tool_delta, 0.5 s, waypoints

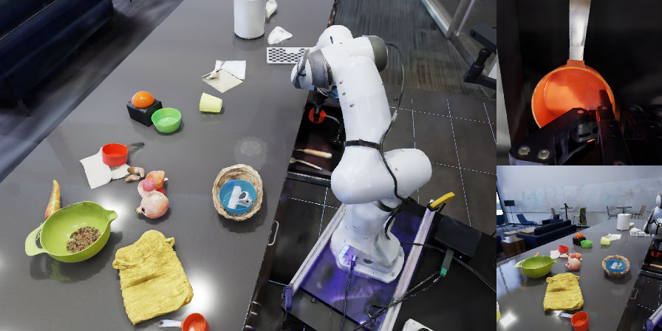R 314 1015 1232, 1 100 0, -27 0 -96, 4. Camera 928, 0 73 68, 100 0 0

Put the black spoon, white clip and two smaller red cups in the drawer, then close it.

R499499503500499500522
